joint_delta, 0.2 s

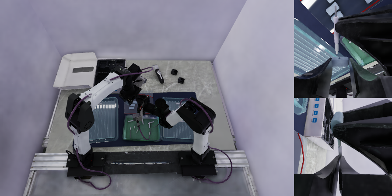R joints 42 109 35 70 -20 -89, 328 39 144, 45 89 -7, 6 5 100, 4. L joints -39 109 100 -70 0 0, 292 79 153, 14 -12 -98, -61 -79 1, 31. Camera -177 2 965, 52 -3 -86, -2 -100 3

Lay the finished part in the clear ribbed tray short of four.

R506495488506504500496 L500500500500500500469
